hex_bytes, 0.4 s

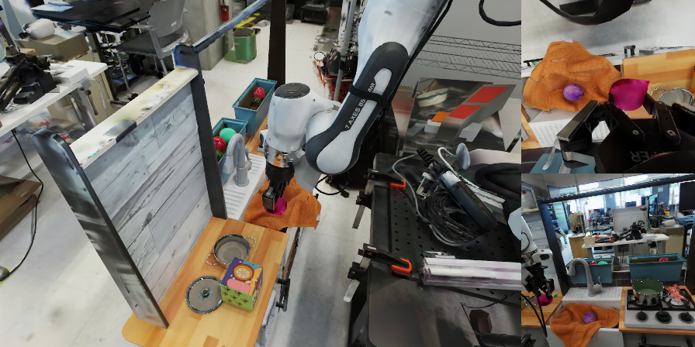R 45 617 574, -6 100 2, -44 -1 -90, 54. Camera 883, 0 66 75, 100 -1 0

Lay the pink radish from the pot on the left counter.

8AFA608A07EA8228E9D56
